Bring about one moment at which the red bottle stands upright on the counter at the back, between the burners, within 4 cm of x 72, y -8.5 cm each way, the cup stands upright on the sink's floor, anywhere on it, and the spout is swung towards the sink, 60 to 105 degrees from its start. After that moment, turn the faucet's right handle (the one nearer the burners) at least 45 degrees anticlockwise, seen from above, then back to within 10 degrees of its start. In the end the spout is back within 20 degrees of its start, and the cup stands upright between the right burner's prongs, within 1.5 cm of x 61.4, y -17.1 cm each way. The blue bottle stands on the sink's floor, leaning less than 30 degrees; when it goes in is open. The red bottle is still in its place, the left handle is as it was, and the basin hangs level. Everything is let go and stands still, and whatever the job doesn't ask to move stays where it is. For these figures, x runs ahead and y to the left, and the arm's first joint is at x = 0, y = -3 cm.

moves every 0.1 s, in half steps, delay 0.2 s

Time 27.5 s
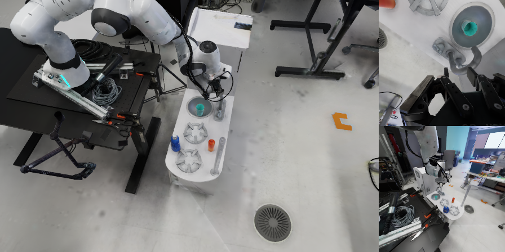C559 R535769461520598510440504580040e438630443

R509536461489416476500
R524578485495446482500
R542612506499468487500
R551624521502484489500
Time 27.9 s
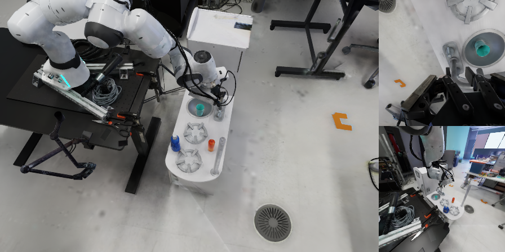C559 R534774453524596512413516546034e437636435

R555624529501492491500
R551592521501496491500
R544558512500498493500
R532520499500498493500
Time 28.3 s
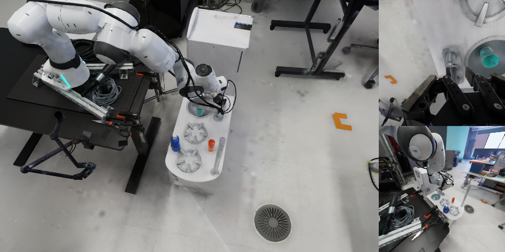C559 R538792457524596514410516541034e439652435

R520492494499498494500
R510478492
R502472497
R499474497
